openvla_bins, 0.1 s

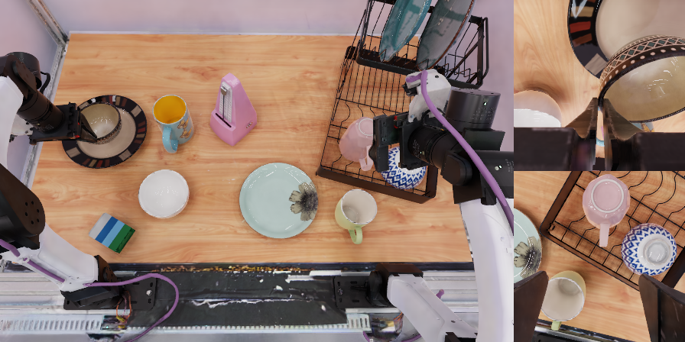R 269 -49 653, -18 -35 92, 97 -24 9, 85. L -389 -77 773, -1 33 94, -12 -94 33, 4. Camera 819, 2 -37 -93

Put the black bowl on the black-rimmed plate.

128 128 128 128 128 128 255 128 131 136 128 128 128 0
